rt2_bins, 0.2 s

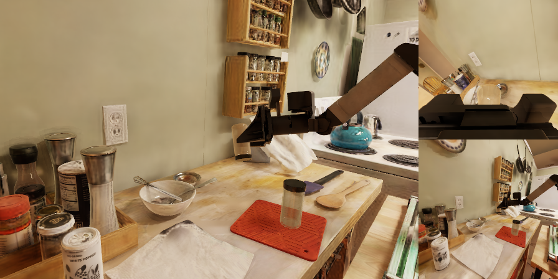R 479 167 156, 80 59 -13, 47 -75 -46, 44. Camera 59 759 336, 66 -71 -23, -73 -68 3

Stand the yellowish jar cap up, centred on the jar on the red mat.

0 112 136 138 143 150 141 255
